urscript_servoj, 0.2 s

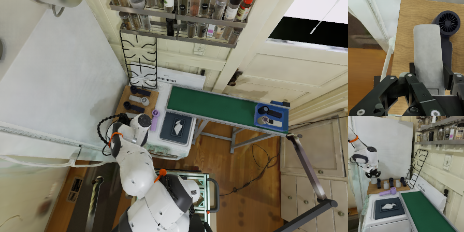R joints 14 -9 26 -153 62 152 79, 342 321 147, 3 48 -87, 100 -6 0, 39. Camera 132 -7 1152, 31 3 -95, 6 -100 -1
servoj([0.2386, -0.1623, 0.4591, -2.6764, 1.0827, 2.6556, 1.3739])
rq_move(139)

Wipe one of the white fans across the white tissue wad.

servoj([0.1861, -0.2490, 0.3471, -2.7501, 1.1055, 2.5134, 1.1794])
rq_move(255)
